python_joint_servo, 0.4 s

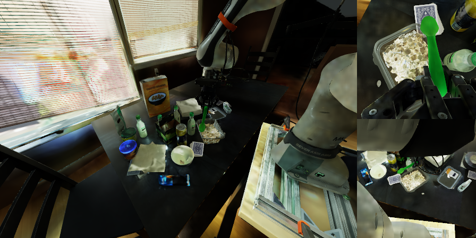R joints 6 6 -19 -143 28 134 40, 416 -34 176, -11 35 -93, 96 28 -1, 22. Camera 201 494 551, 49 -62 -61, -81 -59 -5
arm.servo_j([0.102, 0.108, -0.325, -2.497, 0.488, 2.331, 0.698])
arm.gripper.move(0.022)

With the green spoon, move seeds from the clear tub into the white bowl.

arm.servo_j([-0.017, 0.386, -0.331, -2.208, 0.480, 2.076, 0.373])
arm.gripper.move(0.000)
